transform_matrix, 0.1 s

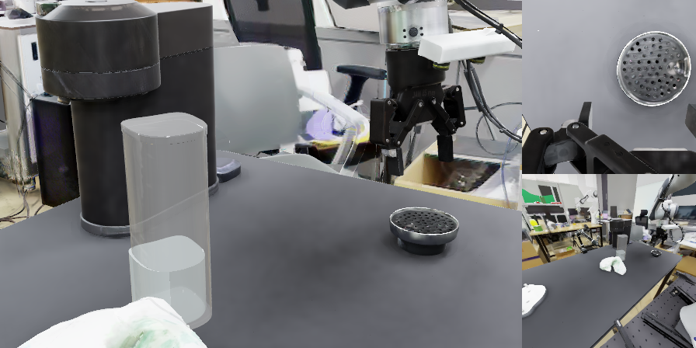R 438 -460 93, -17 3 -98, 35 94 -3, 83. Camera 111 330 381, 57 -75 -34, -80 -60 0
matrix: -0.922 0.347 -0.172 0.438 0.347 0.937 0.034 -0.460 0.173 -0.028 -0.985 0.093; gripper: 0.083

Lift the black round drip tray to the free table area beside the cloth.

matrix: -0.923 0.347 -0.166 0.440 0.341 0.938 0.061 -0.464 0.176 0.000 -0.984 0.088; gripper: 0.084
